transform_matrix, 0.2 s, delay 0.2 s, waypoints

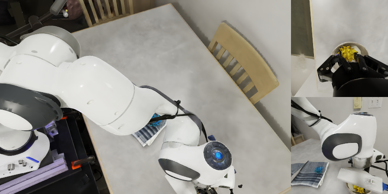R 516 -396 65, 1 -1 -100, -14 99 -1, 48. Camera 290 -465 931, 22 47 -85, 91 -42 0
matrix: -0.990 -0.141 0.011 0.516 -0.141 0.990 -0.008 -0.396 -0.009 -0.010 -1.000 0.065; gripper: 0.048

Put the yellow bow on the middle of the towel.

matrix: -0.991 -0.135 -0.001 0.506 -0.135 0.991 -0.006 -0.326 0.002 -0.005 -1.000 0.136; gripper: 0.009
